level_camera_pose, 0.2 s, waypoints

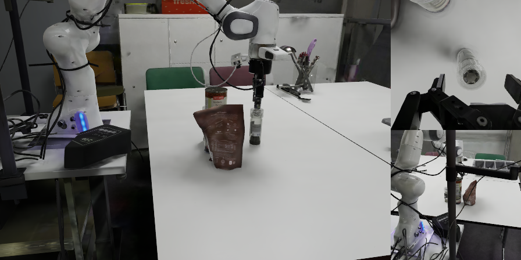R 214 318 1080, -3 100 0, 11 0 99, 87. Camera 465, 0 36 93, 100 1 0
R554579520497600500511500599087

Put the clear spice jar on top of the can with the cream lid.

R555589519499600500511500599087
